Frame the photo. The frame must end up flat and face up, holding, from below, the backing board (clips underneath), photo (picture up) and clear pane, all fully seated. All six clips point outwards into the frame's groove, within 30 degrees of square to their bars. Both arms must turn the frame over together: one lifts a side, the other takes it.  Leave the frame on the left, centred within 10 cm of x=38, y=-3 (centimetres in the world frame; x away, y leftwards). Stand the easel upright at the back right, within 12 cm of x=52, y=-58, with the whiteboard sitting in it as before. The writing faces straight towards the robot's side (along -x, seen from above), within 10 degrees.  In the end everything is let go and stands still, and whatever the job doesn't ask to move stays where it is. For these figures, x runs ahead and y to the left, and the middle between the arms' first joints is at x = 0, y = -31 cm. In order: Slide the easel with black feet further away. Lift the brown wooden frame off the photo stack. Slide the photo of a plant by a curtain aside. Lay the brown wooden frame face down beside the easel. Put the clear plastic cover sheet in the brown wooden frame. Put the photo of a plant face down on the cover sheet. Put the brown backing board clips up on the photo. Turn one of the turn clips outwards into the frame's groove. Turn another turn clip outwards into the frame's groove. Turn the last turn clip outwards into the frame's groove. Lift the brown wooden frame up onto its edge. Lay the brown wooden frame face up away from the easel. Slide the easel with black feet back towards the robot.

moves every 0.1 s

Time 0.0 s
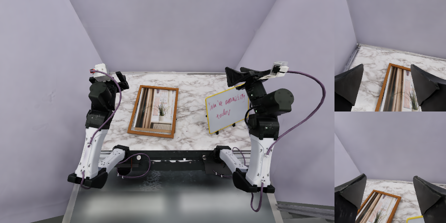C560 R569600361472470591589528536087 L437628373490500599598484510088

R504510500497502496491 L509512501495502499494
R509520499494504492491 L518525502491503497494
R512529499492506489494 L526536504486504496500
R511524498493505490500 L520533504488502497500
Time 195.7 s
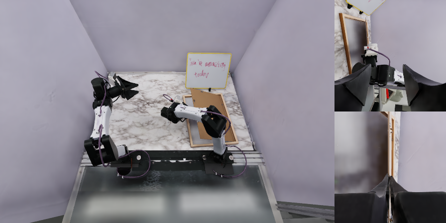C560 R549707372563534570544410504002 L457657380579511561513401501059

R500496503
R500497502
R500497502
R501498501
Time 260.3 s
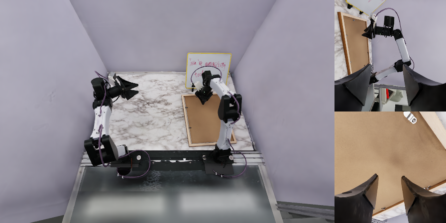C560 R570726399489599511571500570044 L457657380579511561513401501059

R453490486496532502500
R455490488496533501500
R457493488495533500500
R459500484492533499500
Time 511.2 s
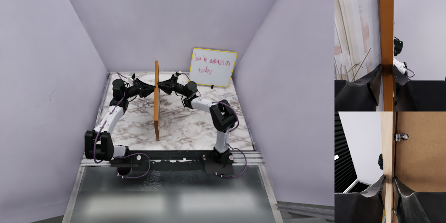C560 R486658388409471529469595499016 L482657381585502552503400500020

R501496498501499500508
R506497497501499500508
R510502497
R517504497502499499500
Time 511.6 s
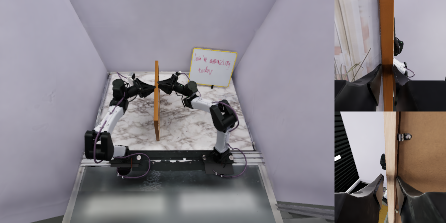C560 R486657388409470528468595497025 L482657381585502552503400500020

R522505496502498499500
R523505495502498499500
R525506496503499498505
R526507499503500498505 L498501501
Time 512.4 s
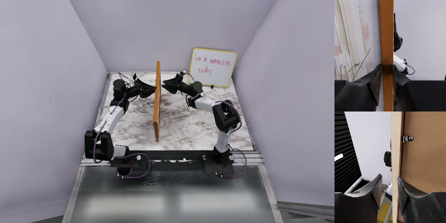C560 R494657388409469528467594498030 L484657380587502549503400499020

R512512497501501497500 L497500504
R509513498500500497500 L498500503
R508512500500501497500 L499500503
R508512501500501497500 L499500502
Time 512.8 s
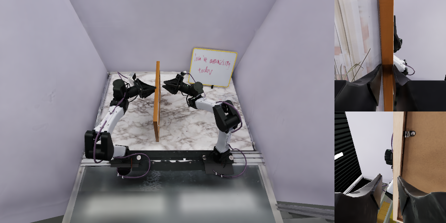C560 R495656387409468526467594498030 L483657380587502550503400499020

R507513501500501497500 L499500502
R507513501500502496500 L499500502
R506511501500502497500 L499500502
R504507501 L499500502
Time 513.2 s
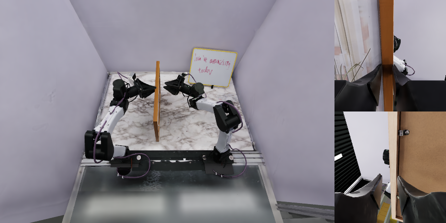C560 R497659388409470528468595497030 L483657380586502550503400499020

R501503500 L499500502
R500503500
R499503500
R499502501
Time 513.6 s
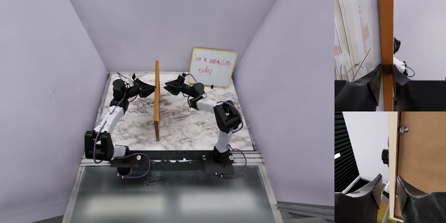C560 R497659387409471528469595499030 L483657381585502552503400499020

hold
hold
R514505499498501494500
R528509496498503489500
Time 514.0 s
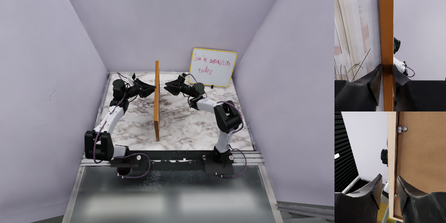C560 R498660387408473528471596498030 L483657381585502552503400499020

R541511494498504485500
R531507495499503488500
R529509495499502488506
R529515495497501487506
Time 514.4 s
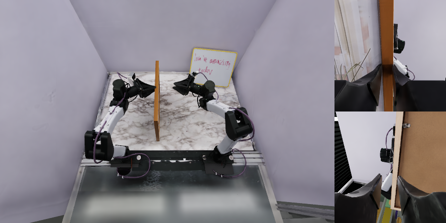C560 R511658386407482533482598502033 L483657381585502552503400499020

R535520494495502486505
R543514495496504486500
R543510493497504487500
R534511493497502489500
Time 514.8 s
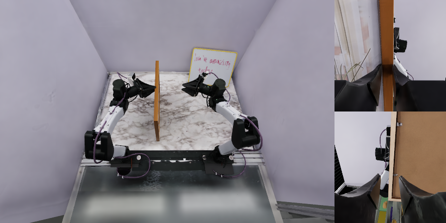C560 R525658384408492539493600504035 L483657381585502552503400500020

R534514493496502488506
R535517494495502488506
R528516495495502490500
R530510495496502490500
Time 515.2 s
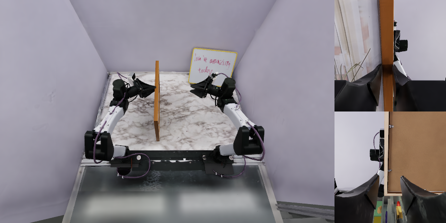C560 R536660382411502545504600503041 L483657381585502552503400500020

R531506493498501490500
R536502493498502489500
R540498494500503489500
R536498492500502490500
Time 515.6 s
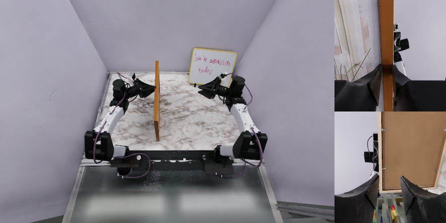C560 R549660381415511551514599502041 L483657381585502552503400500020

R534500490499501490500
R533502490498500491500
R533501490498500491500
R532501490499500491500
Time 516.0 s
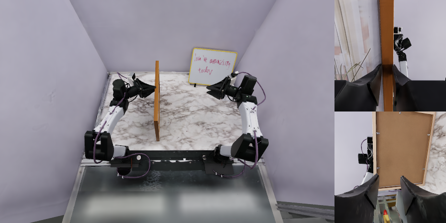C560 R561659379420519557526597504041 L483657381585502552503400500020

R532504491498500492500
R531507492496500492500
R529508493495499494500
R522506494495498496500
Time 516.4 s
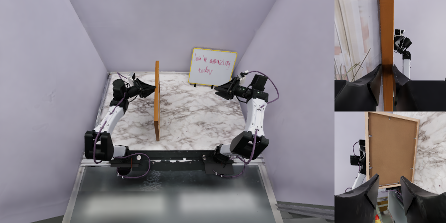C560 R571658378425527561537593503041 L483657381585502552503400500020

R517504496496498498500
R514502498497499499500
R513500501
R512499503498500501500
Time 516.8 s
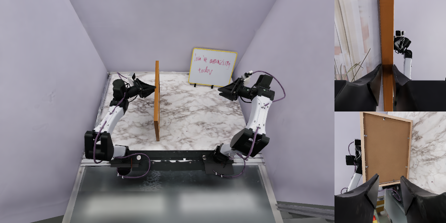C560 R576658376428531562541591503041 L483657381585502552503400500020

R511499504
R510499505498500502500
R510498505
R510498506498500502500
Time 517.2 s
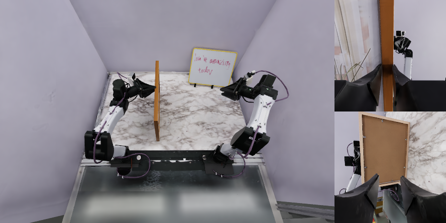C560 R579658376429532563543590503041 L483657381585502552503400500020

R509498506
R506499506498499503500
R504501505498499503500
R502501505497499503500
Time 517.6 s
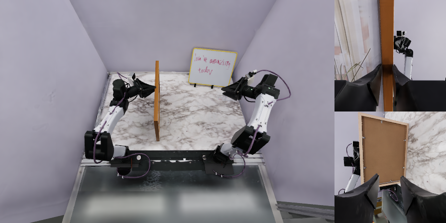C560 R580658376430532563544590503041 L483657381585502552503400500020

R502501505497499504500
R502500505497499504500
R502500505497499504500
R502500505498499503500
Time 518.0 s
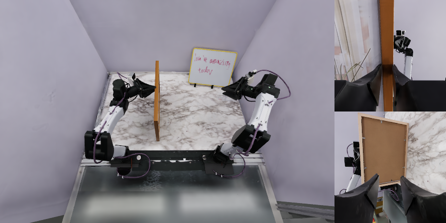C560 R581658377429533563543590501041 L483657381585502552503400500020

R500499502
R499498500
R499496499
R499497499
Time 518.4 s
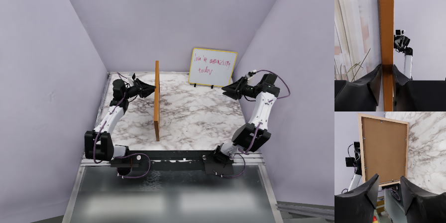C560 R581658378429532562542591501041 L483657381585502552503400500020

R499498500
hold
hold
hold
L513506504498498508490
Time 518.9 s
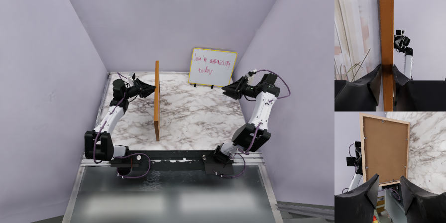C560 R581658377428532562541591501041 L483657381585503552503400500020

L526512507496495515490
L540514508496495520490
L546517508497495523490
L536517508497495520490
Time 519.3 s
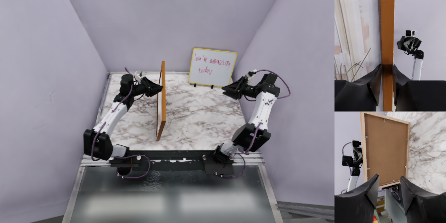C560 R581658377428532562541591501041 L495658381584517552519402501020

L535519508498495519490
L535521507498495519490
L533520506498496518490
L534523507498495519490
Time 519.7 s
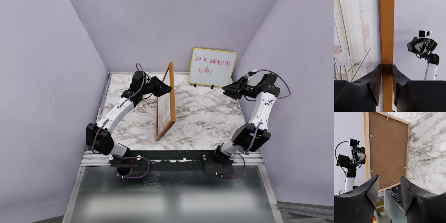C560 R581657378428531562541591502041 L507660381580530552534406501020

L535525507498496520490
L531524506498496519490
L531527507498496520490
L531528506499495520490
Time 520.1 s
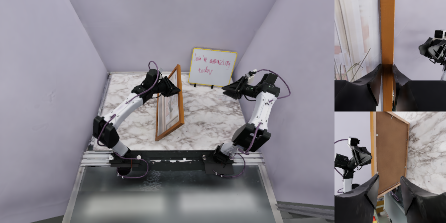C560 R581658378428531562542591502041 L519665381575543550549413501020

L527527504499496518490
L527528505500496519490
L528529504501497520490
L525525503501498518490
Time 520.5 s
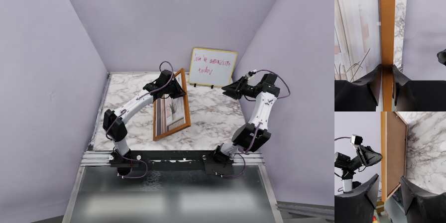C560 R581658378428532562541591501041 L529675382564558550566425503020

L524526504502499518490
L521524504504500518490
R504503503500502497500 L507526505505500518490
R508506506499505494500 L493526506506500517490
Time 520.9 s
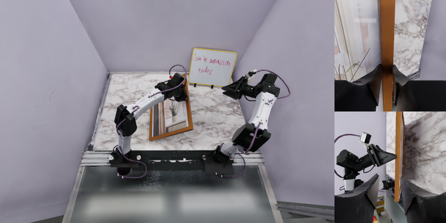C560 R581658378428532562541591501041 L533688382551572547580441504020

R508506506499505494500 L490512504506501511490
R504516516497504489500 L483508504507501508490
R498523525496503485500 L476509506507501507490
R497527529496503483500 L473509507507501506490
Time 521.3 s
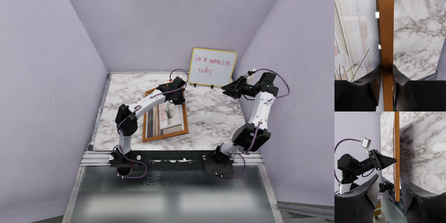C560 R581661381432538563548588499041 L527698381540580545589454503020

R495532536495503481500 L467501510508500504490
R500534540496504479500 L466489511509500501490
R502532540496505479500 L470482510511501499490
R502530542498505478500 L472482510512502499490
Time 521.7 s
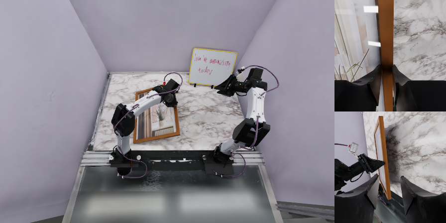C560 R577672390438552558560579494041 L514706381531585543593463506020

R502526544501506477500 L472485510512503500490
R502521542503505477500 L475487511512503500490
R502521544503505477500 L473489514513502501490
R503521546504506477500 L472490515513502501490
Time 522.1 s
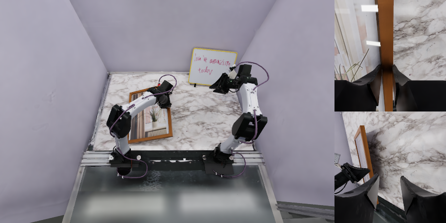C560 R574681399448564557573567492041 L503711380525588541595470506020

R504520546504506478500 L474490516513503501490
R502522546505506477500 L473491517514503501490
R502520548506507477500 L472492519514502502490
R502518547507507477500 L474493518515503502490
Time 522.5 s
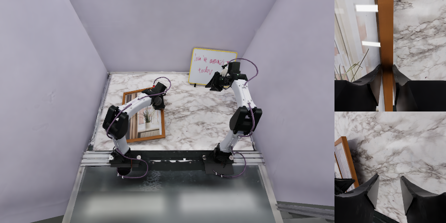C560 R571691409460573556584553490041 L491716380519589540597477506020

R502518549508507477500 L474495520515501504490
R503518550509507477500 L473498522515500505490
R503516550509507478500 L474499523516499506490
R502516550510507478500 L485506522515500508490
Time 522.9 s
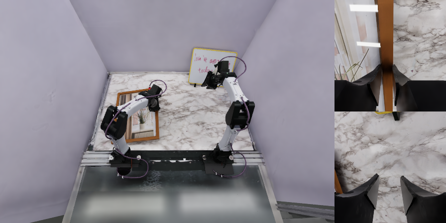C560 R569700419474577558592539489041 L481723380511591540599485506020

R501515551511507478500 L496512520514502509490
R501514550511507478500 L506515519513503509490
R501514551512506477500 L508516520512503509490
R501514551512506477500 L510515519511504508490
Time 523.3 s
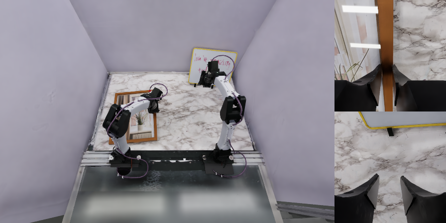C560 R565710430488578561596524488041 L479731381502591541600495507020

R502513549512507478500 L511508518511504505490
R505504539511506483500 L511501518511504503490
R504501534511505485500 L511497517511504501490
R504497529510504488500 L511496517511504501490
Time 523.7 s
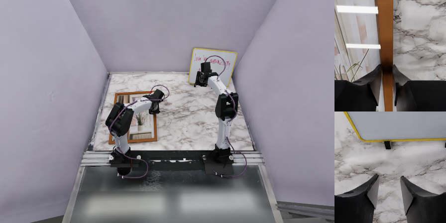C560 R564717438499577564598512486041 L479734381498591540600499507020

R501496530510504489500 L511495517511504500490
R499497527509503490500 L511496517511504500490
R499498523508503491500 L512495516511504500490
R500497520507503491500 L512495517511504500490
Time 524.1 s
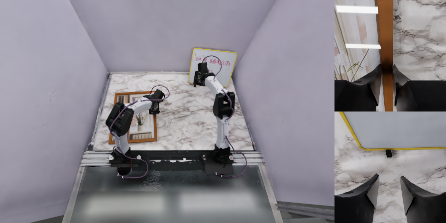C560 R562720442503575566599508486041 L479734381498591540600499507020

R501494520507503492500 L512496516511504500490
R501493521508503492500 L512496516511504500490
R501493520507503492500 L512496516511504501490
R501495519507502492500 L512497516511504501490
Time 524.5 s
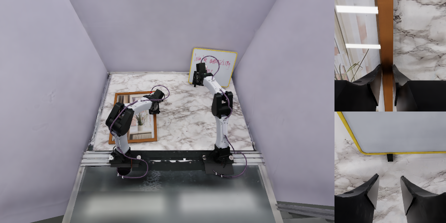C560 R561722445505574567599506486041 L479734381498591541600500506020

R502493516506502493500 L512497516511504501490
R503492513506502494500 L511497516510504500490
R504489512506503494500 L508497516509503500490
R504488512506503495500 L505497515507501499490
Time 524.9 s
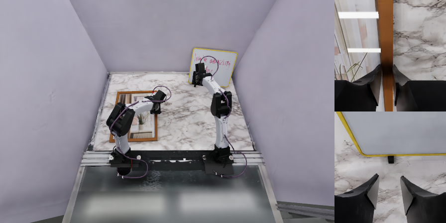C560 R561723445506574567599505486041 L481734382498589545600500503020

R504488512506503495500 L503497513506500499490
R503488512506502495500 L502497510504500499490
R503490511505502495500 L501497507503500499490
R502494507504501496500 L500498504
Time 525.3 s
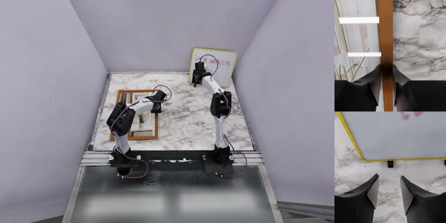C560 R561720448509571570599502485041 L482734384499587549600500502020

R502499503502501498500 L499498502
R502502500 L499498500
R502503499 L499498499
R501504498 L500498499
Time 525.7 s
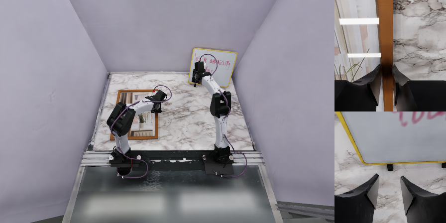C560 R562719449511569571599501484041 L482734385499587549600500502020

R501504497 L500498499
R501504497 L500498499
R501504497 L500498499
R501504497 L500498499
R501504498 L501498498
R501502499 L501498498
L500498498
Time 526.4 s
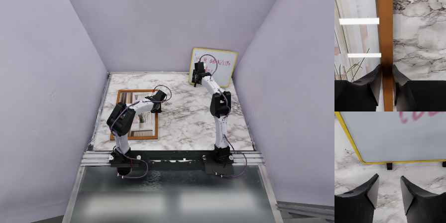C560 R562720449511570571599500484041 L482734385499587549600500502020

hold
R499509504501498501500 L500500499
R498519508502496501500 L500501498
R498530509501496501500
R498536510500496500500
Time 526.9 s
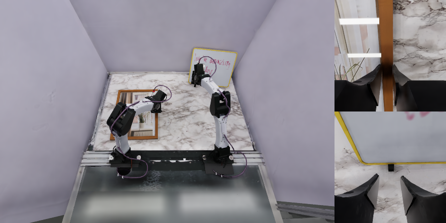C560 R561725449509570571599501486041 L482734385499587549600500502020

R500533509500497500494 L501501498500500500504
R502526507500498500494 L502501498
R503516506500499501492 L502501499500499500514
R503509507 L501501500500499500506
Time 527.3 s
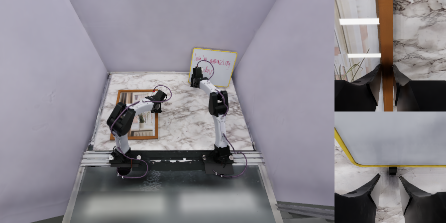C560 R560734450508571570599500488034 L482734385499587550600500502025

R503504507 L498503495497499501500
R503502506 L496505489494499502500
R503500505 L496491488494500502504
R503499505 L495476487494501502500
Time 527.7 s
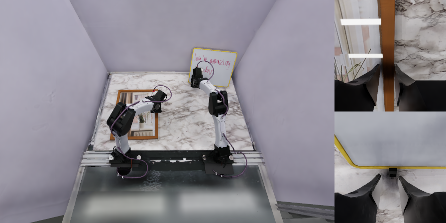C560 R560735450508571570599500488033 L481734385497587549600502502028

R503498505 L497475489494501502500
R503499504 L498462493498502500506
R503499504 L496458493499503500505
R501498503 L493454491500504500500
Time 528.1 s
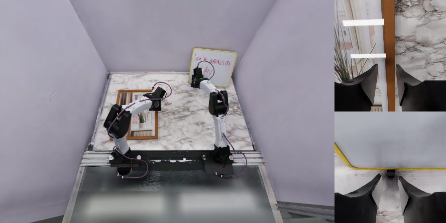C560 R561736451508571570599501488033 L481723384498586551600502500035

R500497503 L495463492499503500500
R498496502 L490464488500504500506
R498496502 L485466483500505500506
R498496502 L479463479500506500500
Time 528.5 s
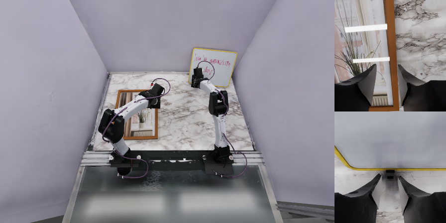C560 R562736451508571570599501488033 L479711383502583556600501495040

R498496502 L482472483500505500500
R499496502 L480477480499505500505
R499498501 L480483477497507501505
L477484474496508501500
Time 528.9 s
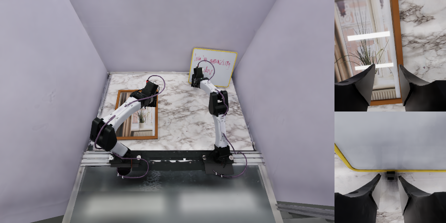C560 R561735451507570571599501488033 L473699380504578562600502491044

L482487477496507500500
L485488480497506499505
L489493482496505499505
L490496484496504499500
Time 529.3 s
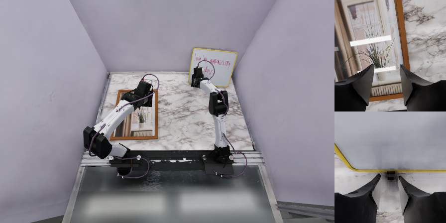C560 R561735451507570571599501488033 L467691377507575566599502488048

L491497485496503499500
L494498487496503498500
L495501488495502498500
L496503489494502498500
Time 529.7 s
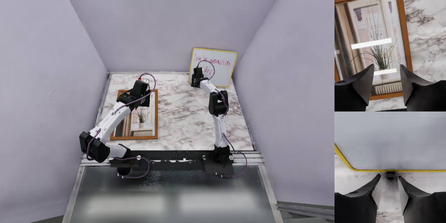C560 R561735451507570571599501488033 L465687376508573568599502487049

L497503489494502498500
L498502489495502498500
L499500490496502497500
L500501491496502497500
